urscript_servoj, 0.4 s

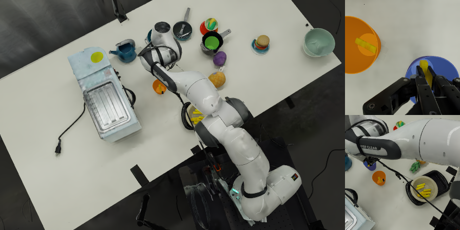R joints 21 65 -10 -50 21 113 81, 744 258 66, -7 17 -98, 95 30 -2, 11. Camera 182 340 1389, 21 -7 -98, -30 -96 0
servoj([0.3734, 1.1294, -0.1823, -0.8803, 0.3743, 1.9661, 1.4129])
rq_move(224)

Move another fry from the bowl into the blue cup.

servoj([0.3705, 1.1691, -0.1824, -0.8262, 0.3707, 1.9707, 1.4110])
rq_move(180)
